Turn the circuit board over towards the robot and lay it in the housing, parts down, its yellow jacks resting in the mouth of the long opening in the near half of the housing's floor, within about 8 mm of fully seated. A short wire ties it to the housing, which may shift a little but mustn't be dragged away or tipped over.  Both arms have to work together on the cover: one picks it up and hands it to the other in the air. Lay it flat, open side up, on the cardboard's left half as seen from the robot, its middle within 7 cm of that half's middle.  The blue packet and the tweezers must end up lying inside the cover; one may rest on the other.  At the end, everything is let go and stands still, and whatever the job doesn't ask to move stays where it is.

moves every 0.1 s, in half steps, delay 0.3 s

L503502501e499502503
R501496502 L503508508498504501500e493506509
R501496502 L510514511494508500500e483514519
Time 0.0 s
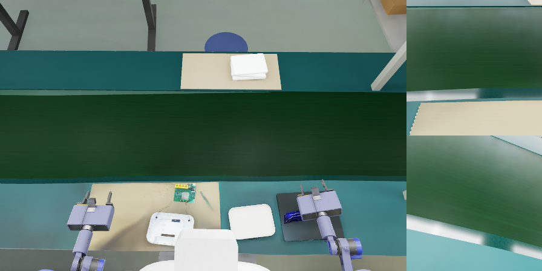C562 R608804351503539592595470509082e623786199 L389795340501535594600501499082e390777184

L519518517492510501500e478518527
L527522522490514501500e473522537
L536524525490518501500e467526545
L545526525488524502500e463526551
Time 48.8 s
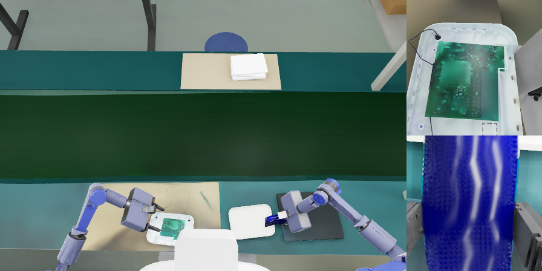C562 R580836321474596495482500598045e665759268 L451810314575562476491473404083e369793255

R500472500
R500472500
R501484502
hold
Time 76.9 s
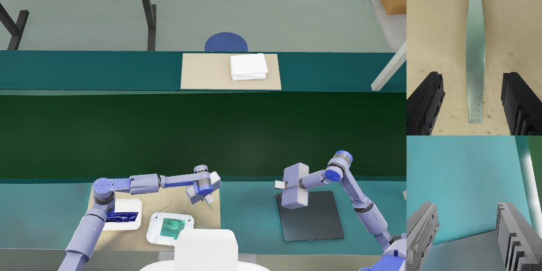C562 R564786336458591508520501598030e654763283 L495834345505600493416500446030e410745325

L500508500
L500508500
L500508500
L500508500
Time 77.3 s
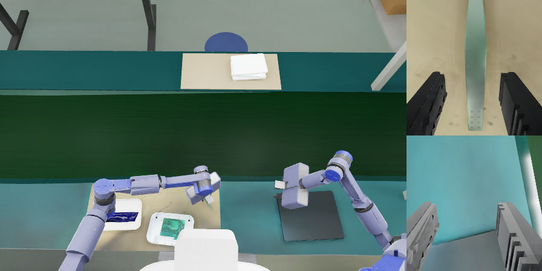C562 R564786336458591508520501598030e654763283 L495836345505600493416500446028e410746324

L500508500
L500506500
L502506499
L500508500
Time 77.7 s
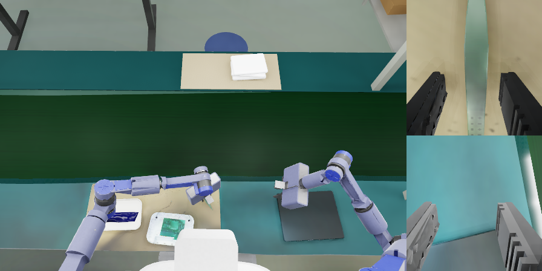C562 R564786336458591508520501598030e654763283 L495838345505600493416500446028e411747324

L499508498
L499504498500500500472
L500500500500500500472
L500500500500500500484
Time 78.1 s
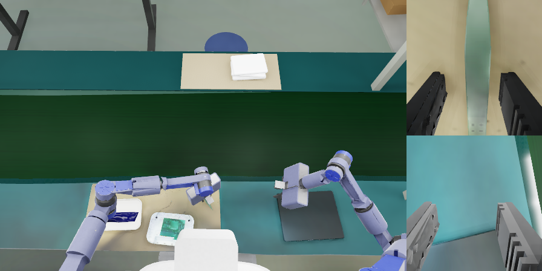C562 R564786336458591508520501598030e654763283 L495839345505600493416500446028e411747323

L500500500500500500492
L500496500500500500492
L500498500501500502492
hold
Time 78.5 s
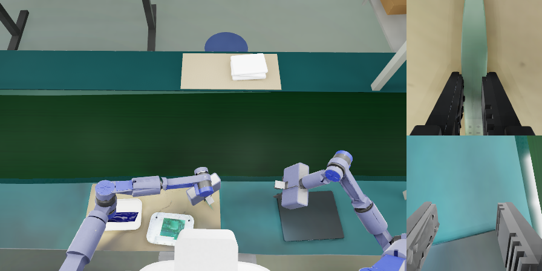C562 R564786336458591508520501598030e654763283 L496839344505600493416500445008e411747323

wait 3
L500488500500500500506
L500476500
L501472502
L499474503
L500472500
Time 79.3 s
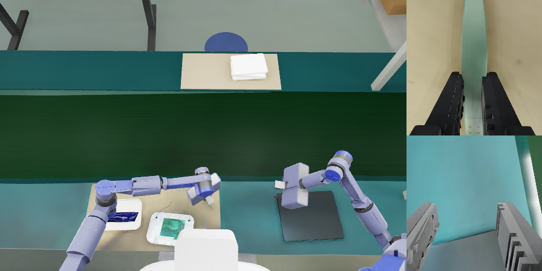C562 R564786336458591508520501598030e654763283 L495837344504600493416500446009e411746324

L500472500
L501482502
L501480502
L500474500
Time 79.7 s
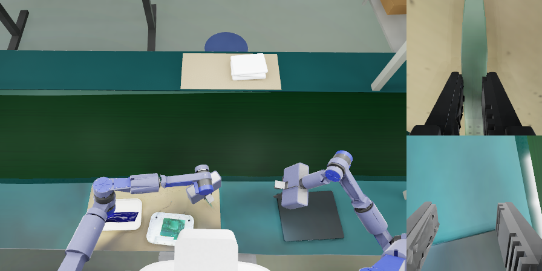C562 R564786336458591508520501598030e654763283 L496831344504600493416500446009e410744325

L498472501
L501472502
L501472502
L500472500
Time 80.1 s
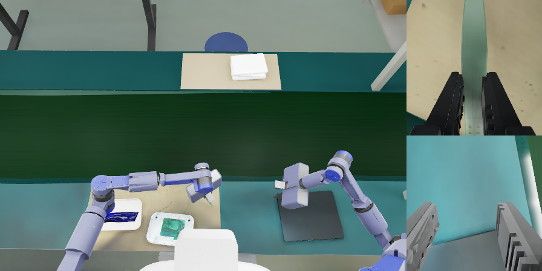C562 R564786336458591508520501598030e654763283 L496827344504600493416500446009e410742326

L500482500
L501494502
hold
hold
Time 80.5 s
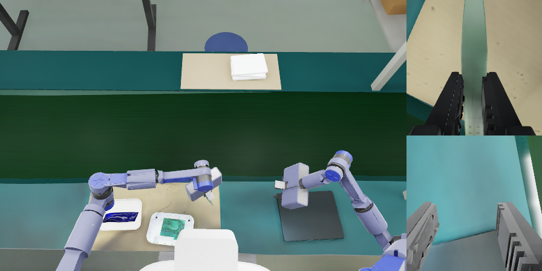C562 R564786336458591508520501598030e654763283 L496821344504600493416500446009e409739328

hold
L497500497497498499500e493506498
L489502491494494496500e476524491
L472504486493488492500e454548482
L456508483490480491500e433568470
L435512484488474489500e417584455
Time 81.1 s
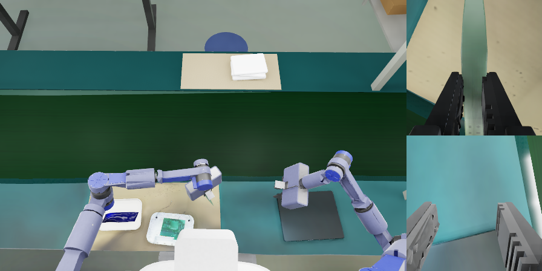C562 R564786336458591508520501598030e654763283 L495820344506600492417500445009e407741327

L412514490490468489500e402592437
L384516496490458491500e391596417
L355522502492452494500e387588401
L329526502494450500500e387578387
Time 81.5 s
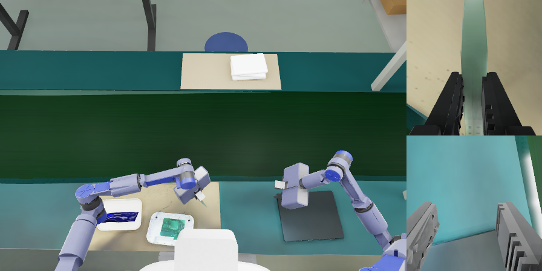C562 R564786336458591508520501598030e654763283 L484821341515598487427502431009e392755319

L309526498498446507500e392562379
L297522490499446511500e398546377
L297516482501450515500e407530380
L312508476501456516500e423516393
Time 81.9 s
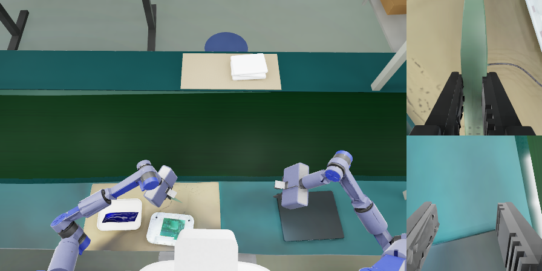C562 R564786336458591508520501598030e654763283 L457824342523597489452501412009e372771301

L338502472501462516500e437504410
L377498475501472515500e454498434
L428498481501486508500e474498460
L472500493501494504500e490500484
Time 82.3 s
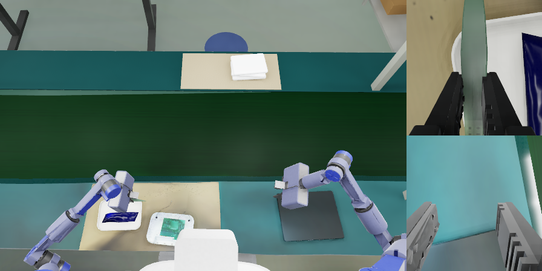C562 R564786336458591508520501598030e654763283 L410826339514599498492500400009e351778275

L496500499
L500500500
hold
hold
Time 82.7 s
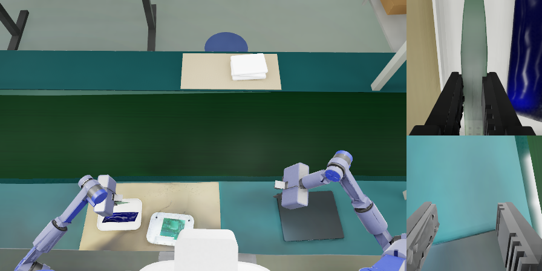C562 R564786336458591508520501598030e654763283 L397826336508600500503500400009e345778267

L500512500
L500524500
L500528500
L500528500
L499526498
L499526498
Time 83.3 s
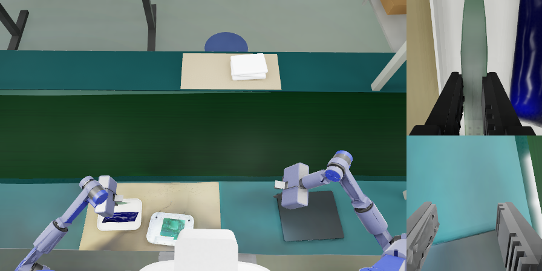C562 R564786336458591508520501598030e654763283 L397829337508600501503501400009e345779266

L499518498
L500514500
L500518500
L499514498
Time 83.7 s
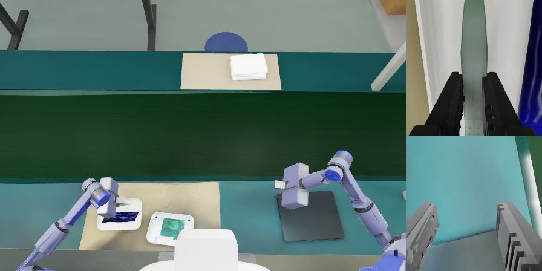C562 R564786336458591508520501598030e654763283 L397834336508600501503501400009e346779264

L499510498
L500510500
L500506500500500500514
L500502500500500500514
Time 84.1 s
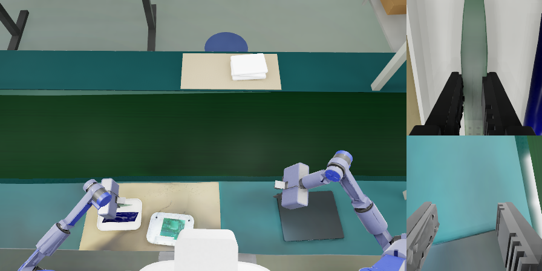C562 R564786336458591508520501598030e654763283 L397837336508600501503501400009e346780263

L500500500500500500507
hold
hold
hold
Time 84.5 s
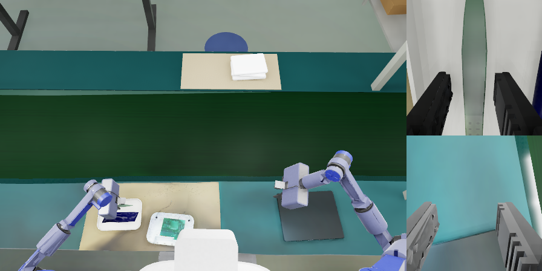C562 R564786336458591508520501598030e654763283 L397838336508600501503501400022e346780263

L500488500
L500476500
L500474500
L500482500
L500482500500500500540
